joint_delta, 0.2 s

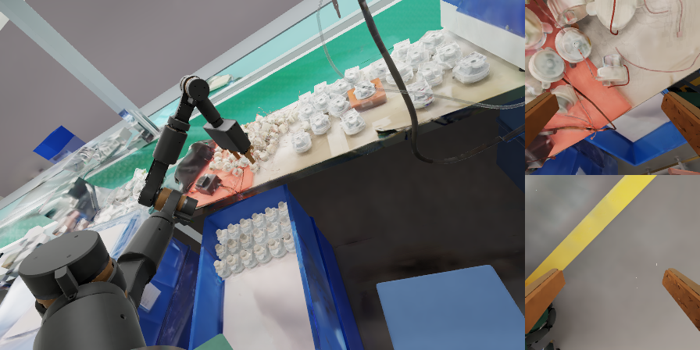R joints 116 -88 73 77 -10 -51 -159, 358 -433 -393, 25 -3 -97, 0 -100 4, 72. L joints -10 35 -56 -79 -65 117 -14, 533 710 74, -5 2 -100, 6 -100 -2, 72. Base. Head 53 58. Camera 332 36 511, 24 76 -61, 61 -60 -51

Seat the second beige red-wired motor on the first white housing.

L558516435482528482479500 B500500500
